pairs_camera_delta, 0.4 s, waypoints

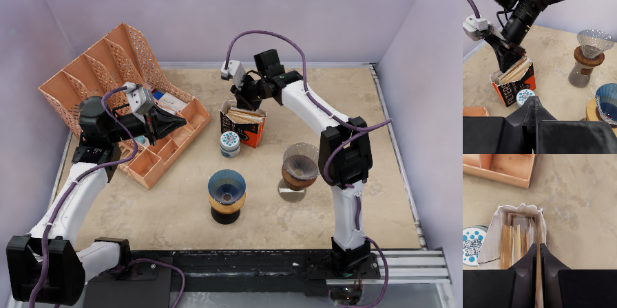R 24 -159 1034, -66 3 75, 37 -85 36, 4. L -125 -83 810, 92 -31 22, 38 80 -46, 0. Camera 966, 0 -48 -88

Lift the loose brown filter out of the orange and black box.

R: position x=+0 y=+6 z=+9 rotation rx=-1.0 ry=+0.2 rz=-0.1 grip=-1 | L: position x=+0 y=+0 z=+0 rotation rx=+0.0 ry=+0.1 rz=+0.1
